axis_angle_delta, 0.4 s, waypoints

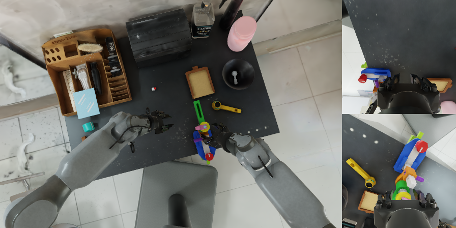R 498 -34 127, 25 35 -90, -78 62 2, 59. L 515 122 107, 20 -51 -83, 92 40 -3, 32. Camera 421 114 1150, 12 1 -99, 14 -99 1

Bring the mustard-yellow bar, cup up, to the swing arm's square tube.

right position: 3.4 -5.0 4.5; rotation: 0.37 -0.51 -0.77 7.1; gripper: 6.0
left position: 10.3 7.4 -0.9; rotation: 0.93 0.36 0.07 22.7; gripper: 3.3
